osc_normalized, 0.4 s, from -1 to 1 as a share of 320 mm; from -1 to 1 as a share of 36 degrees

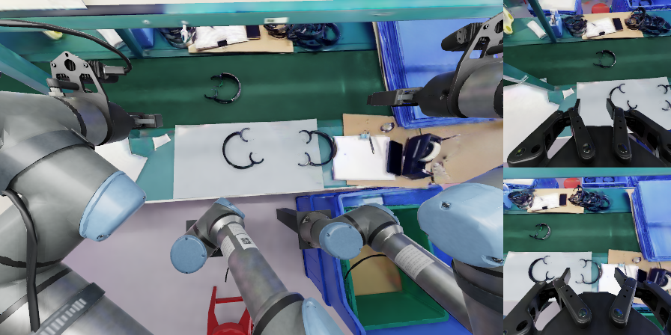R 379 -308 429, 49 1 -87, 0 -100 -1, 87. L 381 298 387, 47 -3 -88, -6 -100 1, 55. Camera 166 53 799, 17 -4 -98, -7 -100 3

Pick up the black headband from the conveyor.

[0.000, 0.000, 0.000, 0.000, 0.000, 0.000, -1.00, 0.143, -0.115, -0.318, 0.004, 0.021, -0.524, -0.13]
